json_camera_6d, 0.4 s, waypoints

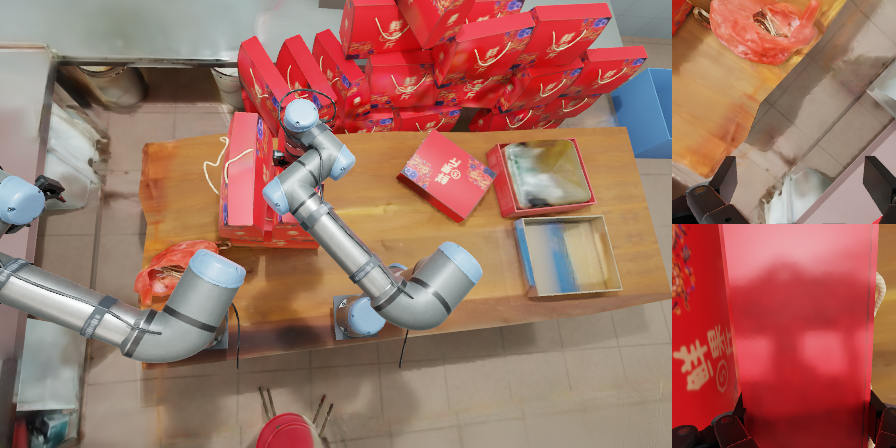R -119 -166 1093, -13 25 96, 99 5 13, 70. L -719 -31 887, -14 25 96, -71 65 -27, 88. Camera 1515, 13 -25 -96
{"right": {"position": [-0.119, -0.166, 1.093], "rotation": [0.019, -0.967, 0.254, 0.991, 0.053, 0.126], "gripper": 0.070}, "left": {"position": [-0.719, -0.031, 0.887], "rotation": [0.692, 0.716, -0.089, -0.709, 0.652, -0.270], "gripper": 0.088}}

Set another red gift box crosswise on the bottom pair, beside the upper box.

{"right": {"position": [-0.120, -0.165, 1.098], "rotation": [0.020, -0.967, 0.254, 0.991, 0.053, 0.126], "gripper": 0.030}, "left": {"position": [-0.719, -0.031, 0.887], "rotation": [0.691, 0.718, -0.089, -0.710, 0.650, -0.270], "gripper": 0.088}}
